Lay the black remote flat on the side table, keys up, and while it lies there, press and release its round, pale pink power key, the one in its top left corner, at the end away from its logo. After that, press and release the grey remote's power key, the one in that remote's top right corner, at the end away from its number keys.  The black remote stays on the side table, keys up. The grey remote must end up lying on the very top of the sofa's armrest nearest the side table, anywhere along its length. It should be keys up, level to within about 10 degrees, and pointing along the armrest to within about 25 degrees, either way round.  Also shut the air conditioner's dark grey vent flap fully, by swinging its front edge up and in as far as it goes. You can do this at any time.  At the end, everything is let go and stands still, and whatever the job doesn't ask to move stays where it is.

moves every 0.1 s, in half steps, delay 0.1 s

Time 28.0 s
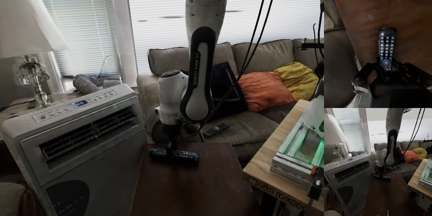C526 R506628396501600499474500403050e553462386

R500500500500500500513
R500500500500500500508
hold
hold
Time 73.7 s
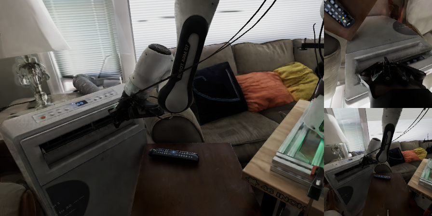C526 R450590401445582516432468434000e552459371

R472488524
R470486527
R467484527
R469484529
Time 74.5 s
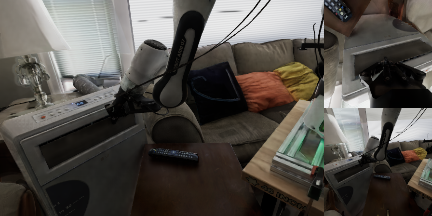C526 R447587404445582516433468433000e553458375

R474490522
R476492519
R482496516
R482498516
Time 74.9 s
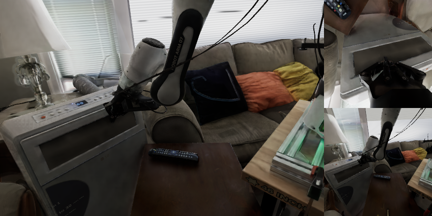C526 R446586405445582516432468434000e553458376

R482498516
R482498516
R482498516
R482498516
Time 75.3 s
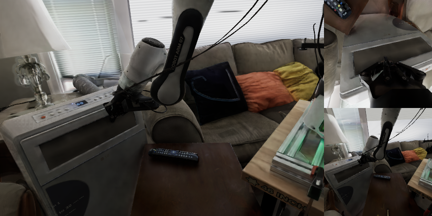C526 R446586405445582516433468433000e553458376

R482498516
R497498500
R516496484
R535490464502498501514
R555484447502498501513
R569470438502500501540
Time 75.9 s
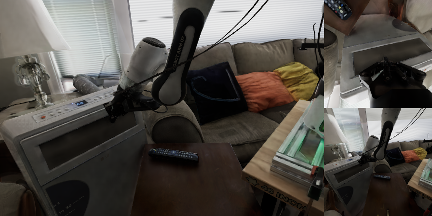C526 R447586403445582515434469432006e554457374

R573460441502502501540
R569456448500502503538
R552462468500504503531
R561454464500504503540
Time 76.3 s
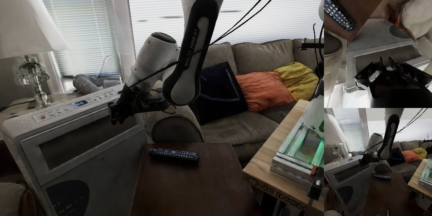C526 R456581392446583515435469431038e558450366

R570446456502504504540
R558454465502504504540
R543468473500502503534
R525480492500502503525
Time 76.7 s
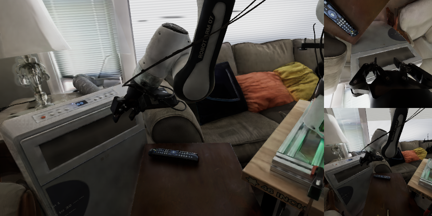C526 R463576386446583515434469432073e563444362

R512486507502502504516
R505490512502502504507
R502492510
R501494506
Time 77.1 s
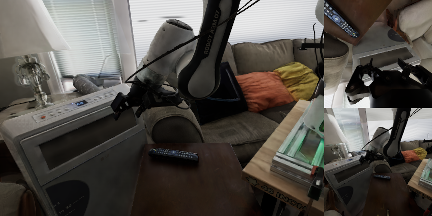C526 R464575387446583515434469432089e564442361

R500494500
R500496497
R498498496
hold
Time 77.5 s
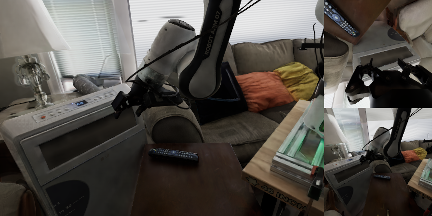C526 R464574387445582516434468432089e564442360

hold
hold
hold
hold
